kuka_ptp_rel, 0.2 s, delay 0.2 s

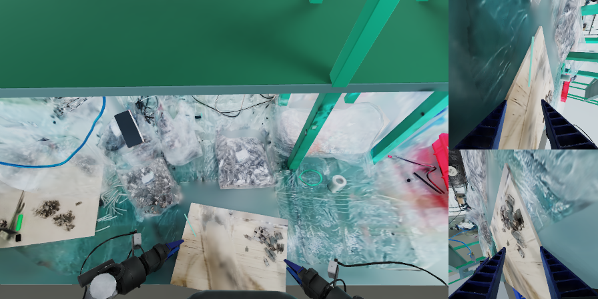R joints 31 -32 -1 -101 -110 43 -100, 229 -238 32, 67 53 -51, -40 -33 -86, 53. L joints 16 25 -3 -101 87 46 83, 296 149 32, 57 -65 -51, 32 -39 86, 53. Camera 150 -2 984, 50 -1 -87, 0 -100 1

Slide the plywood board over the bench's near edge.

R: PTP_REL {A1 1.10, A2 0.43, A3 -0.28, A4 -0.30, A5 -0.28, A6 0.46, A7 -1.20}
R: GRIP(52.1)
L: PTP_REL {A1 4.09, A2 -0.88, A3 0.27, A4 -2.21, A5 0.49, A6 -0.80, A7 1.59}
L: GRIP(52.4)
